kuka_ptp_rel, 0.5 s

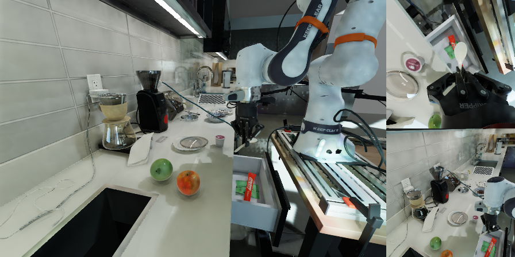R joints 5 -12 19 -169 18 154 -48, 290 118 68, -7 4 -100, -82 57 8, 10. Camera 358 720 340, 22 -91 -35, -97 -23 0

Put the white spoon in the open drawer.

PTP_REL {A1 -1.14, A2 14.05, A3 0.26, A4 -0.66, A5 -2.16, A6 12.82, A7 0.86}
GRIP(0.0)
